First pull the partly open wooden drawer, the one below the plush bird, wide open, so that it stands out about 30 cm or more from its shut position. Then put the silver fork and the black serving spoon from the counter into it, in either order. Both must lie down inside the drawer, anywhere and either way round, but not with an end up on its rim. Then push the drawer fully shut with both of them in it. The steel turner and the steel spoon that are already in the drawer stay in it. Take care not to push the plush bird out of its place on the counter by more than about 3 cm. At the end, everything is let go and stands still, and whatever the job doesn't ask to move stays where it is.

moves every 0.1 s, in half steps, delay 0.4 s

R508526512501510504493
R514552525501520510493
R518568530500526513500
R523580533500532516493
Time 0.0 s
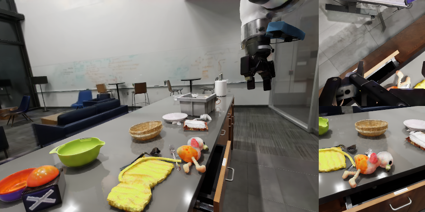C512 R582520376495596474412484455087e643453290

R523584533499534517493
R521586534500536518495
R521588534500538518493
R520588536500538518492
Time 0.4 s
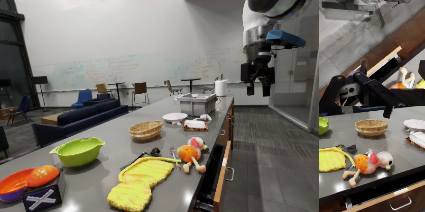C512 R584527380491596475410481460079e643453290

R520588536501538517495
R520588536501538517493
R521588537501538517493
R523586536500536518494
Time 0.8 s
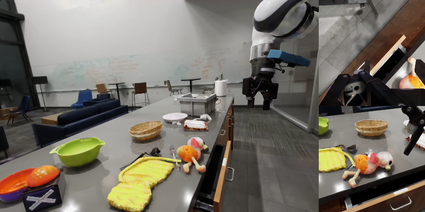C512 R588539385480595478407474475068e643453290

R524586537500536518492
R524588540501534520492
R525588542503534519494
R525590542501532517493
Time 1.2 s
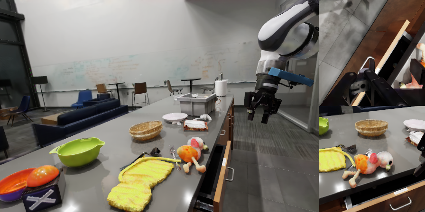C512 R591552391469593483406467492058e642452293

R525590539501532517493
R524590540503530516495
R518594540502528514494
R513596539503528513494
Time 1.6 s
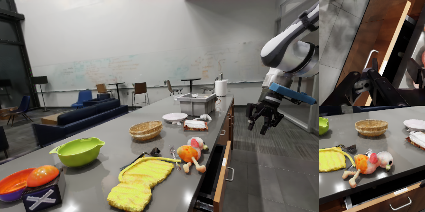C512 R593565397458590490409459508049e641450300

R510598539502526512500
R506600537501524510495
R501602538501520507495
R498600544502518506500
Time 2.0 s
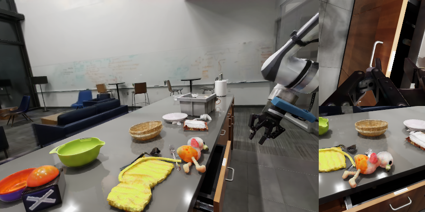C512 R596578403449586499416451522039e638449311

R491598545503514503500
R488590542501512502500
R487580534503508500500
R486566530
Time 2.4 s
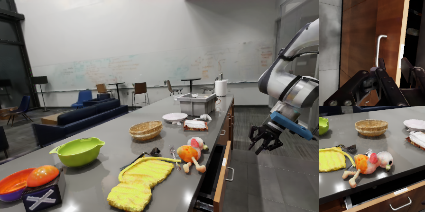C512 R596593407443582507424444534031e631450328

R484552524501504502500
R486534520
R483526517
R483520514
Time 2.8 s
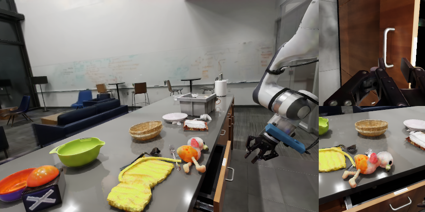C512 R595604410443581510427444538031e624453341

R481518511
R481518511
R482518510
R482518510
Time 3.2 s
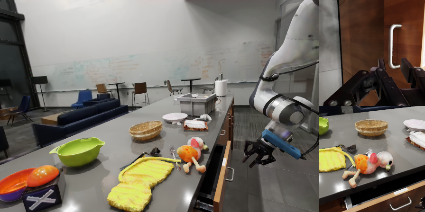C512 R594610412443582510427444540031e619457347

R484514509
R485510507
R490504506
R490502506
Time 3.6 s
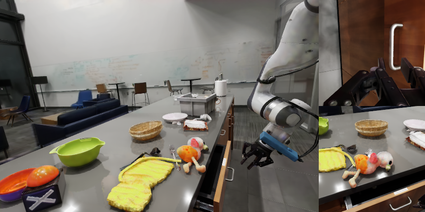C512 R592612412443582511427444540031e618458350

R491500505
R491498505
R493500504
R495500504
